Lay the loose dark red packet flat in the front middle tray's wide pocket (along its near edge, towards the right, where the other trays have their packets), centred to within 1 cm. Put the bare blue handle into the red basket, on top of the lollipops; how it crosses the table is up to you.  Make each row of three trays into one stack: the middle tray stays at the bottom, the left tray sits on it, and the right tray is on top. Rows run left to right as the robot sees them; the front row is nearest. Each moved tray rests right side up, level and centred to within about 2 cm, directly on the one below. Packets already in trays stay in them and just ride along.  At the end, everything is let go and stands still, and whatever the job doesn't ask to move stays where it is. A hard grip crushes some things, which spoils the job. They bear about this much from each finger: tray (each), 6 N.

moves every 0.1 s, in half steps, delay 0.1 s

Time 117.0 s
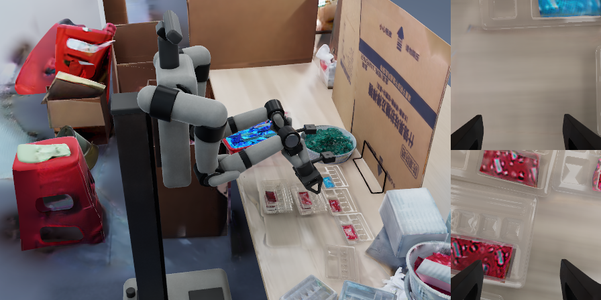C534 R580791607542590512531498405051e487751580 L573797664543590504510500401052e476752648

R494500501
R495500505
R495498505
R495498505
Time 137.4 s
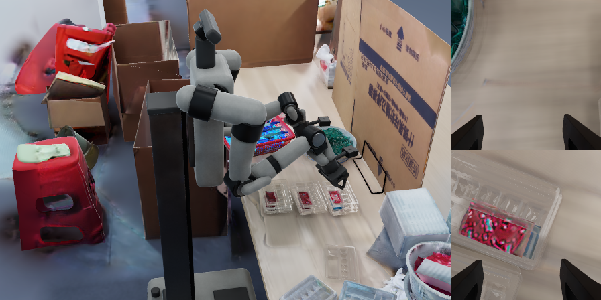C534 R602788611543588520545499411051e512753570 L588791669546589503508500400052e490755655

hold
hold
hold
hold
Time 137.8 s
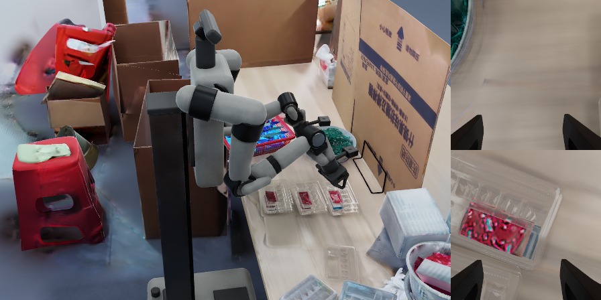C534 R602788611543588520545499411051e512753570 L588791669546589503508500400052e490755655

done
